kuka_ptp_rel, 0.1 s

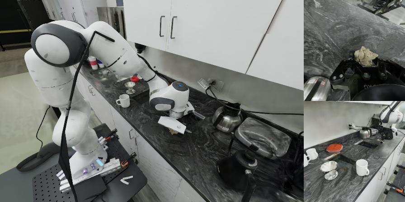R joints -28 1 -1 -141 15 146 -61, 439 -230 68, 13 8 -99, -32 95 4, 64. Camera 3 -516 661, 53 60 -60, 75 -66 1

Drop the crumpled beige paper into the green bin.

PTP_REL {A1 1.30, A2 -1.54, A3 1.64, A4 -1.32, A5 -0.16, A6 0.18, A7 3.04}
GRIP(23.3)
